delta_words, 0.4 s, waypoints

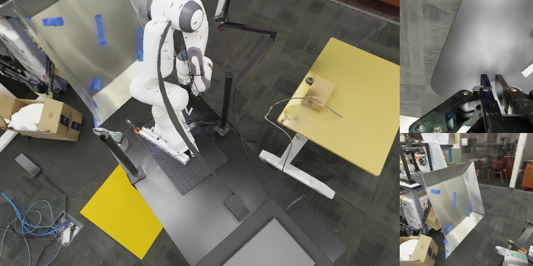R -88 1247 884, 0 100 2, -46 2 -89, 13. Camera 1280, -1 89 46, 100 1 0

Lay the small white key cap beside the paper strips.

R right 2 down 8 near 6 tipnear 1 close 3
